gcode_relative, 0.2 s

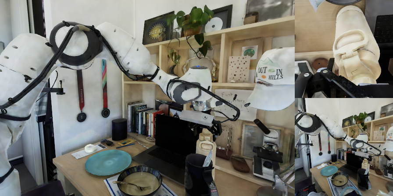R 718 -236 226, 32 3 -95, -7 100 1, 88. Camera 73 -536 498, 67 74 -12, 74 -67 1

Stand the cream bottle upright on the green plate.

G91 G1 X0.0 Y0.0 Z0.0 A0.0 B0.0 C0.0 S88.2
